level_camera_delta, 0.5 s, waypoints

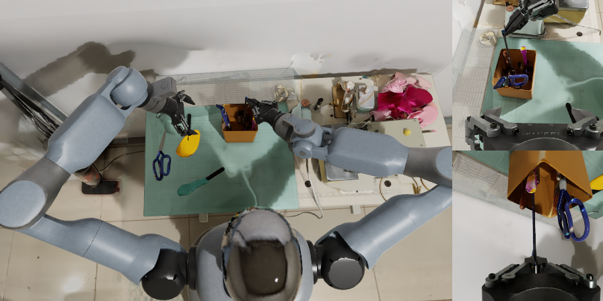R 62 1016 492, -53 51 68, -78 1 -62, 4. L -109 983 408, 49 87 6, 12 0 -99, 103. Camera 1267, -1 96 29, 100 1 0

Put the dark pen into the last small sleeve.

R500506499500500500496 L500500500500500500500
